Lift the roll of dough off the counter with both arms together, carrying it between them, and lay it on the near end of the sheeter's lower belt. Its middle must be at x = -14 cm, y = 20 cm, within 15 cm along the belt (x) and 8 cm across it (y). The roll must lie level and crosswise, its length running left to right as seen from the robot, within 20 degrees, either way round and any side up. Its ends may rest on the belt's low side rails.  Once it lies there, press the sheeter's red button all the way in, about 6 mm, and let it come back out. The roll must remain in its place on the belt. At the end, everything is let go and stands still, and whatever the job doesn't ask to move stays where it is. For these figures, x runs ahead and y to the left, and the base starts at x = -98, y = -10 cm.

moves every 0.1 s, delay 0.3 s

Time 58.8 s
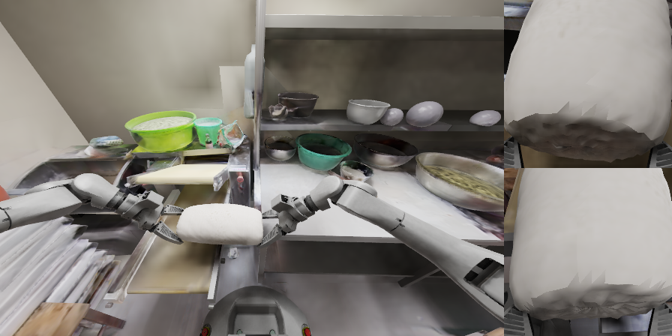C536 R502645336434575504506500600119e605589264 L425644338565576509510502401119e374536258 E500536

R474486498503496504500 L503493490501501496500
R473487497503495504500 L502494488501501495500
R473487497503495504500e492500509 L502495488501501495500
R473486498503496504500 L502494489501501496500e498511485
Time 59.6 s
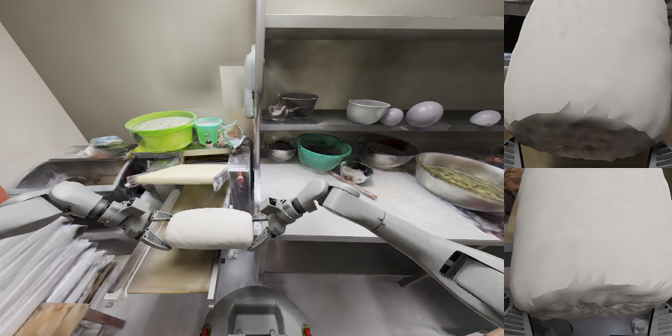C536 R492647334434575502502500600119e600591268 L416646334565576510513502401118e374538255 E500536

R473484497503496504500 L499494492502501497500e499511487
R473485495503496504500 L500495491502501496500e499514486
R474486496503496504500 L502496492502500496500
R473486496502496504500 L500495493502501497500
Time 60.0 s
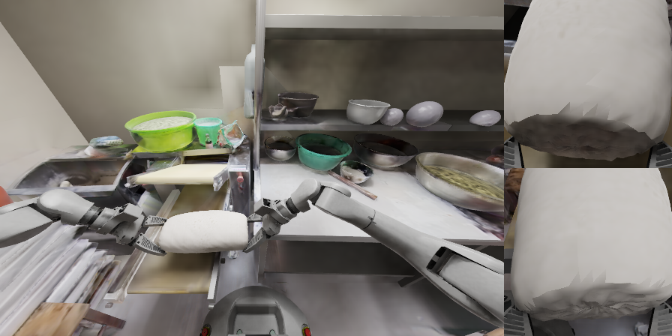C536 R487648333434575499500501600119e596592271 L410649330565575512517502401118e373541251 E500536

R473485497502496504500 L498494494502501497500
R473486496502496504500 L498495493502501497500
R474486496503496504500 L498495495502501497500
R474486496503496504500 L498495495502501497500
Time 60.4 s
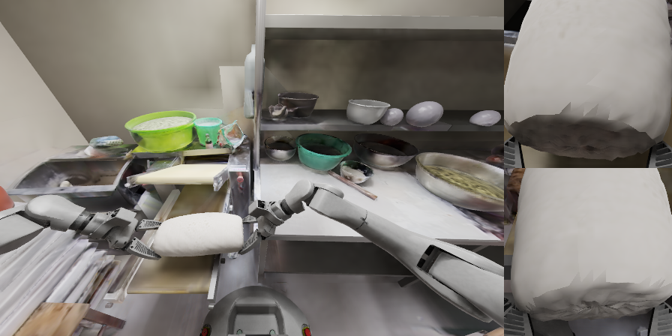C536 R483649332434575498498500600119e594593272 L406650328565575513519501402118e373544248 E500536

R473487496503497504500 L498495496503501497500
R473487496503497504500 L497494497503502497500
R473488494502497504500 L497496496502502497500
R473488496502497504500 L497494498503502498500
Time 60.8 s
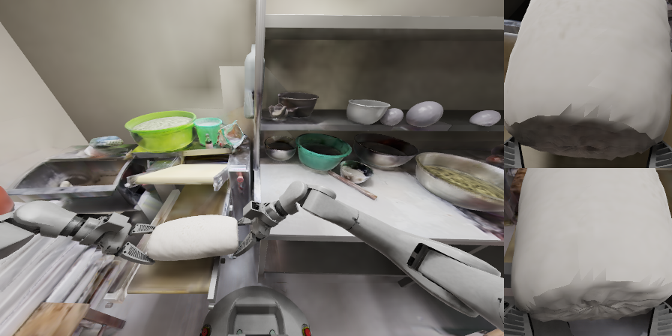C536 R478650331434575497496501600119e590595274 L401652324565575514520500402118e373546247 E500536

R478486498502497504500 L502490502504502498500
R480487498503497504500 L504491502504502497500
R479490497503497503500 L503494500503502497500
R477490497503497504500 L501494502503502497500
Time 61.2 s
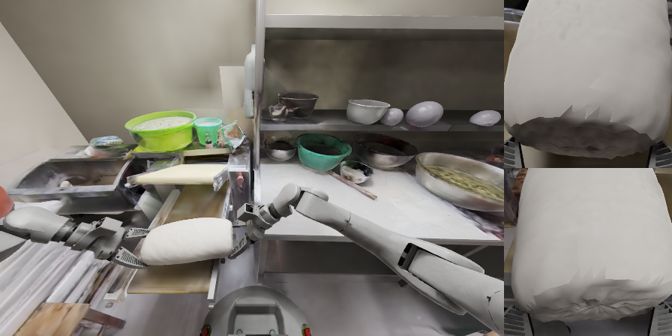C536 R472652329434575496495501600119e587596274 L395655322564575514521500402118e374548249 E500536

R477488499503498504500 L501491505504502497500
R479487500503498504500 L502488507505502498500
R482489500503498504500 L506490507504502498500
R485491500502498504500 L508494505504502497500
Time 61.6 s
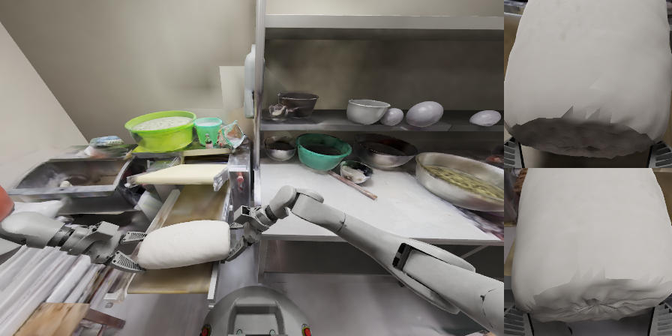C536 R469654328434575495494501600119e585597275 L393658319565575514522499402118e374549251 E500536

R485491499502497504500 L508497504503502497500
R484490499503497504500 L508495505503502497500
R484489499503498504500 L509493507504502497500
R484489499503498504500 L509492508504502498500
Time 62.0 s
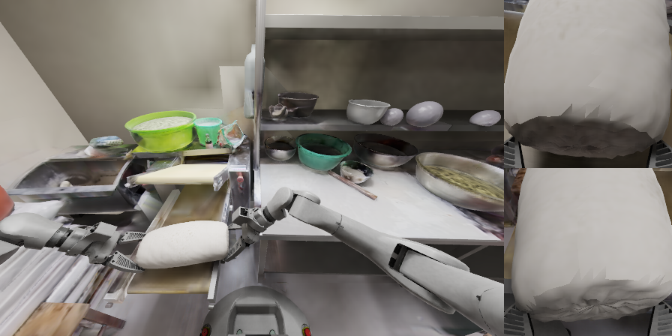C536 R468656328434575496494501600119e583598275 L391659320565575514522500402118e374549253 E500536

R485488498502497504500 L510493505503502498500
R484487497502497504500 L510495504503502498500
R486489497502497504500 L510496503503502497500
R486490497502498504500 L510496503503502497500
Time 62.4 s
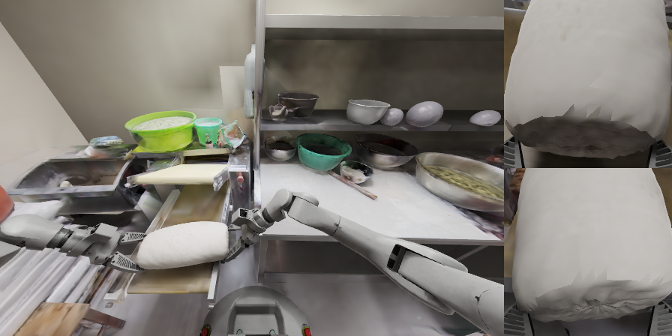C536 R467658329434575496495500600119e583598274 L391660320565575515522501402118e375550255 E500536

R488491497502498504500 L510494505503502497500
R489492497502498503500 L510494505503502497500
R490493498502498503500 L511494505503502497500
R490494498502498503500 L511493506503502497500
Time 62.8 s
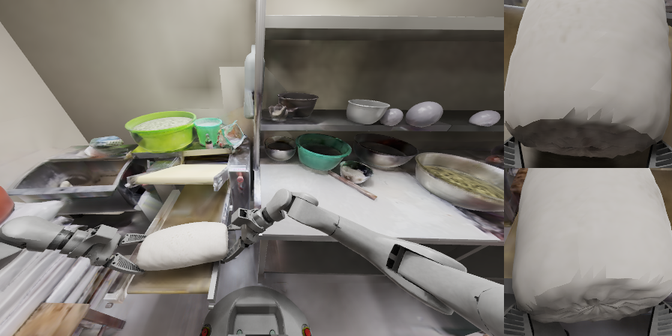C536 R467658329433574496494500600119e582598275 L390662320565575515522501402118e375551256 E500536

R491495498502498503500 L511494506503502498500
R492495498502498502500 L510494506503502498500
R492496498 L510494506503502497500
R493497498 L510495506503502497500
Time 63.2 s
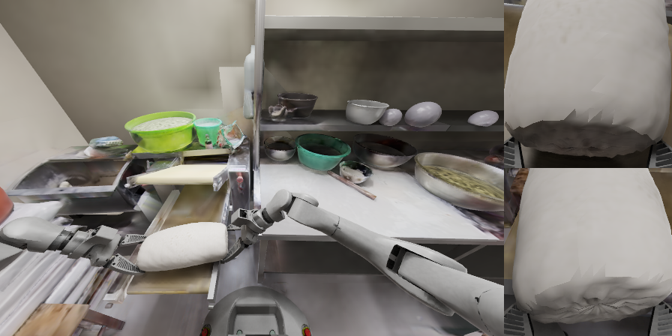C536 R466658329433574496493499600119e583598274 L390663320565575515522500402118e375552257 E500536

R493497498 L510495506503502497500
R494498498 L510496506503501498500
R494499498 L510497506503501498500
R494500498 L510497505502501498500
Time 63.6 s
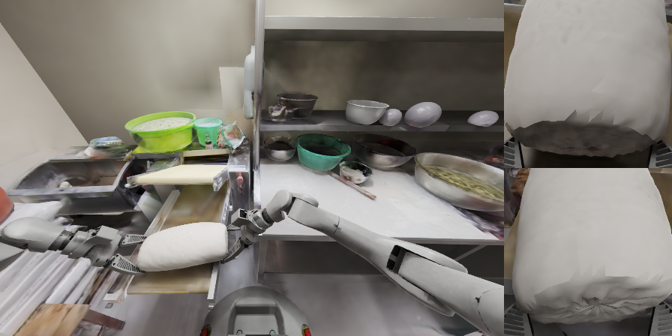C536 R466658329433574496493499600120e583598274 L390663320565575515521501402118e376552259 E500536

R494499498 L510497505502501497500
R494499498 L510497505502501497500
R495499498 L510497505502501498500
R495499498 L509497505502501498500
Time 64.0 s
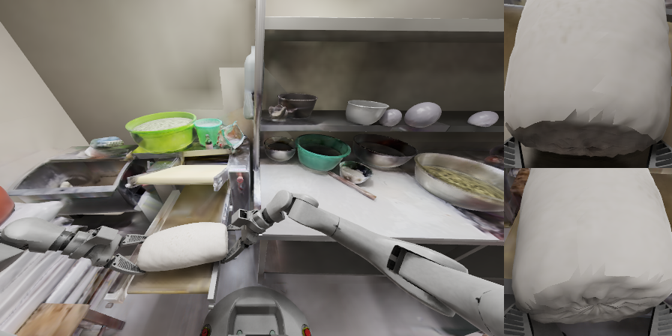C536 R466658330432574496493499600120e583598274 L390663321565574515521502402118e376552259 E500536

R495499498 L509497504502501498500
R495499498 L509497504
R495499497 L509497504
R495499497 L509497504
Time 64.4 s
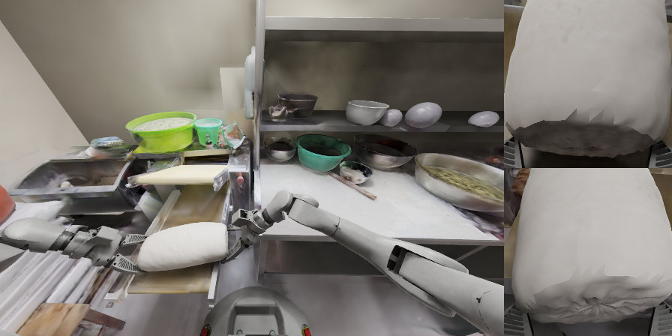C536 R466658330432574496493498600120e583598274 L390663321565574515521502402118e376553259 E500536

R495498497 L509497504
R495498497 L509497504
R495498497 L509497504
R495498497 L509497504
R506500499500500501514 L497498502501501502514
R517501500500500500500 L485500501500501505500
R520494501 L483496500499501505500
R517488502 L486493498499501504500
R521481509500502500500 L488488497499501504500
R528477517500505500500 L487485495498500504500
R530480524501511501486 L489482495497500505500
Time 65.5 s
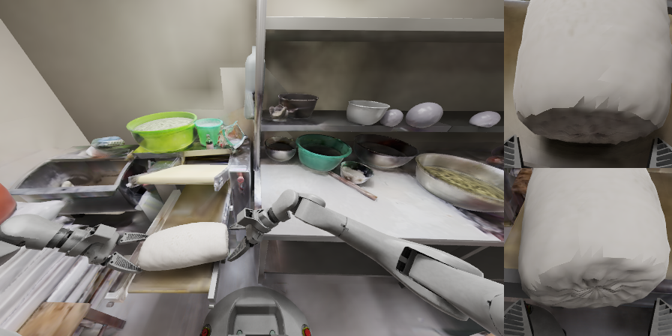C536 R471657330432573497493498600120e587597273 L386662322562577515520503402119e375550259 E500536

R528484526501516502486 L490481494497500505500
R521491529500518503469 L493486493498500504500
R514495532499517503477 L496503479495500503500
R505497536500517503465 L499512477494500502500
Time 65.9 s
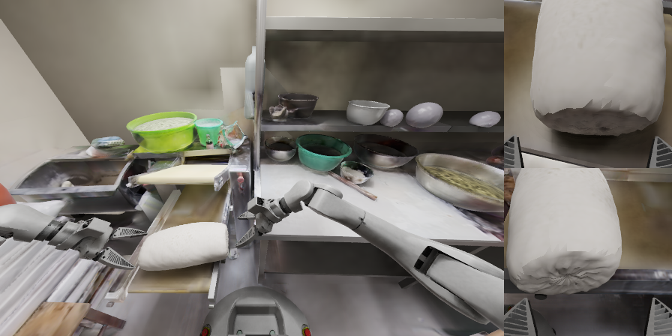C536 R480647338431572503501496600112e592594272 L383656322559580515520504402119e374543259 E500536

R500498540500518504478 L500510484495500501500
R497500539500518504465 L499506491
R495501540500518504478 L499503495e499507494
R494501541500518504467 L499503496e498508493
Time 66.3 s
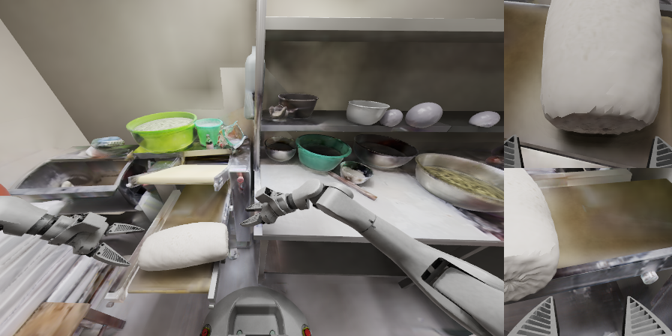C535 R486643355431568525530495595060e590597268 L381650323555582515520504402119e374538254 E500536

R496501542500518504480 L501506494
R495500541500518504483 L500503497
R495500542501518504500
R494500541501518504500
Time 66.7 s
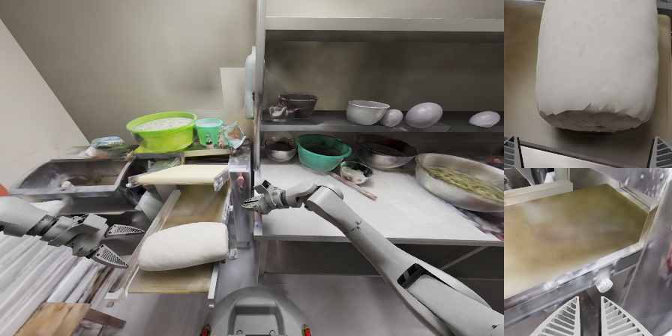C535 R485642373437564543554496584010e578603267 L381651321555582513520503402119e374539253 E500536

R493500542500518504500
R491500538500515504500
R491498537501513503500 Le499506495
R492496529501507502500 Le499506495
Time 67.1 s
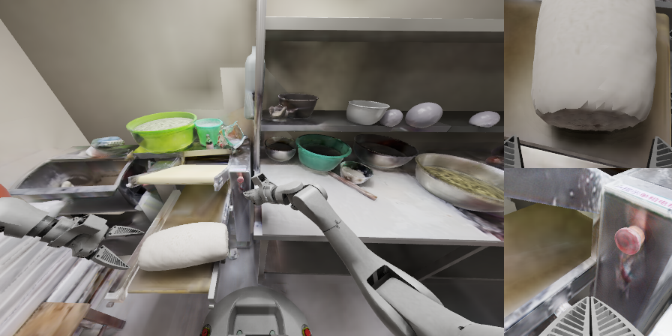C535 R485641391447560560574498567000e562605267 L381651321555583513520502402119e374539252 E500536

R492496520
R498496513
R499496506 L499499501
R499497503
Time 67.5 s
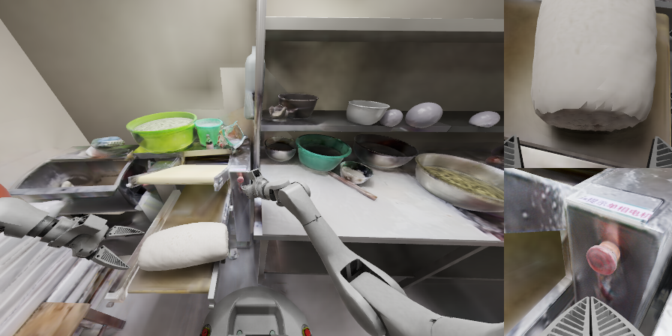C535 R482642402454559567583501556000e549604270 L381652321555583513520502402119e373541251 E500536

R499498503
R499498503
R499498502
R499498501
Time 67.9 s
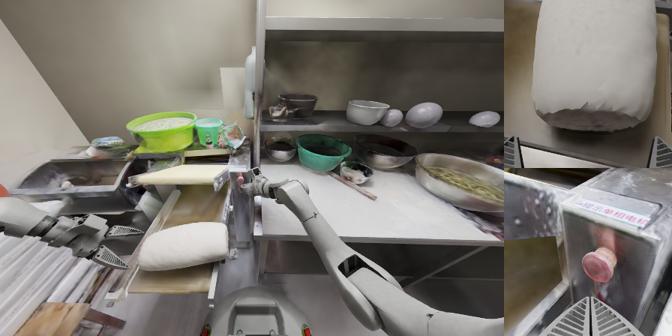C535 R482642404454559567583500556000e549603272 L381651321555582513520502402119e373541251 E500536

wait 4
R500499501
R499499502
R499499502
R499500502
R499500502
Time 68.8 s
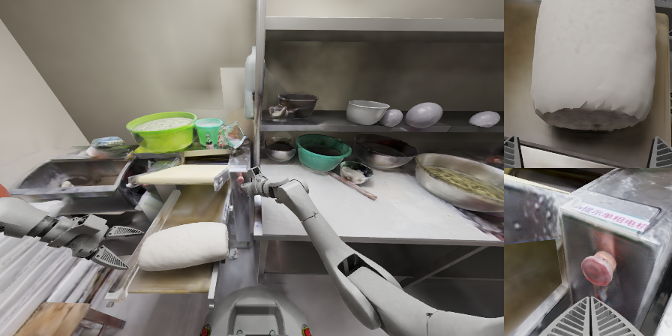C535 R482641405454558567583500556000e549603272 L381651321555583513520502402119e373541251 E500536

R499500502
R499500502
R498500502
R498500501
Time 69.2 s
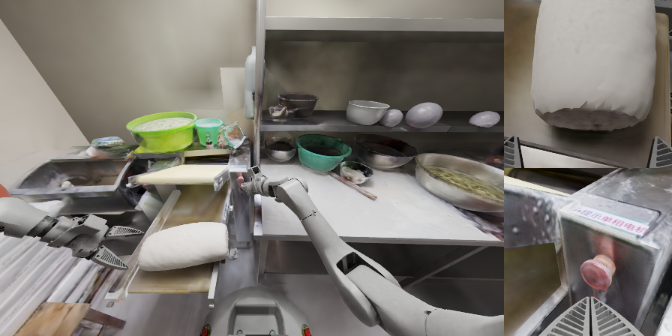C535 R482641406454558567583500556000e548603273 L381651321555583513520502402119e373541251 E500536

R498500501
R499500502
R499500502
R498500502
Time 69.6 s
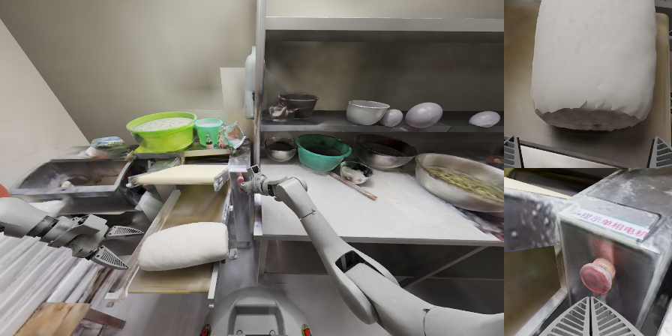C535 R481640407454558567583500556000e548602274 L381651321555583513520502402119e373541251 E500536

R498500501
R498500501
R499500501
R499500502
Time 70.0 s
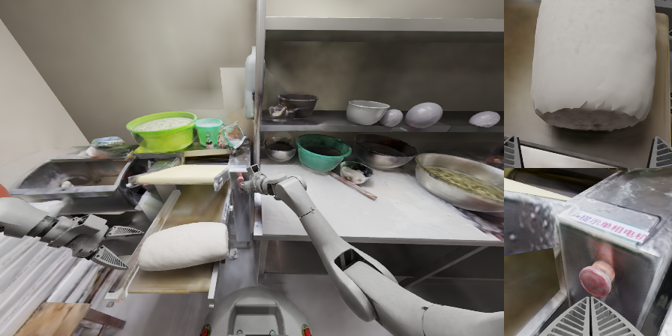C535 R481640408454558567583500556000e547602275 L381651321555583513520502402119e373541251 E500536

R498500502
R498500502
R498500502
hold
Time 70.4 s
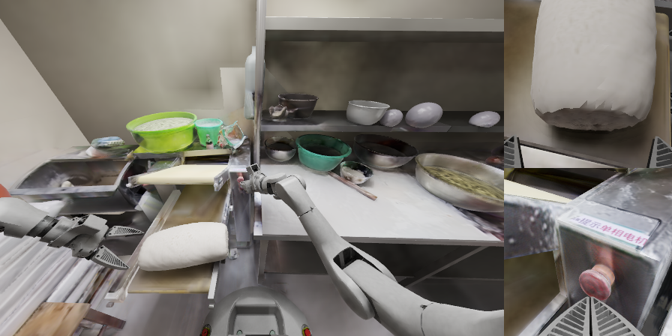C535 R480640408454558567583500556000e547601275 L381651321555583513520502402119e373541251 E500536

R499500501
R500501502
R500501502
R499501502
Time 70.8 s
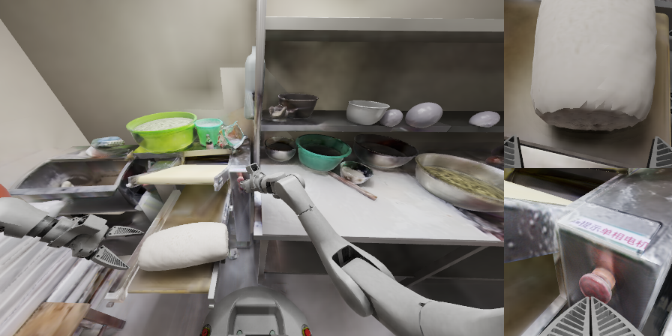C535 R480639409454558567583500556000e547601276 L381651321555583513520502402119e373541251 E500536

R499501502
R499501502
R499500502
R500500501
